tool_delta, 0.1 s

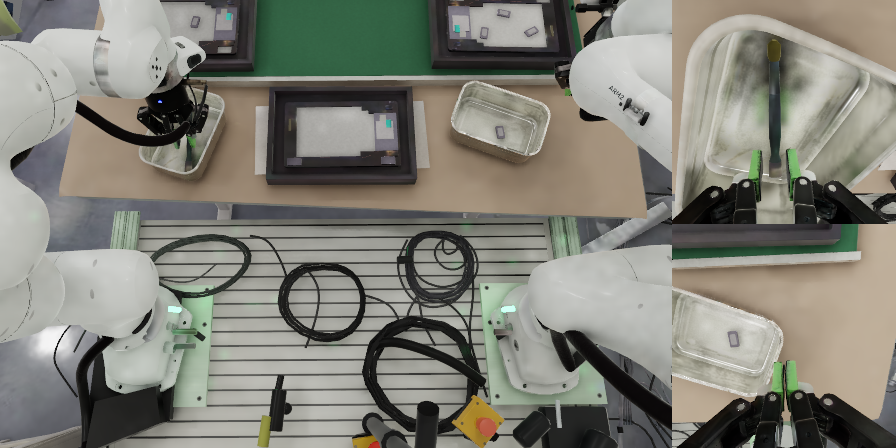R 435 813 525, 0 98 18, 100 0 0, 0. L -309 936 480, 1 97 -25, 100 0 5, 20. Camera 973, 0 95 31, 100 0 0

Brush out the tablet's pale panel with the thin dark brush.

R500500500500500500499 L503501508500500500501
